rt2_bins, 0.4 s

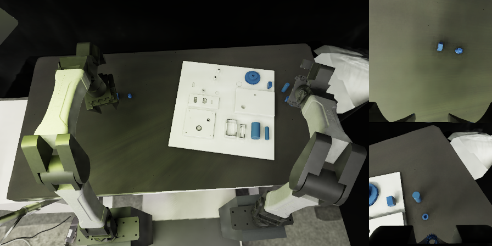R 369 -429 79, 57 -29 -77, -44 -90 1, 13. L 381 230 120, 20 3 -98, 17 -98 1, 51. Camera -20 -8 877, 40 -2 -92, -9 -100 -1

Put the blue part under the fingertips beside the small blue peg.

0 125 126 107 128 128 129 255 128 128 128 128 128 128 81
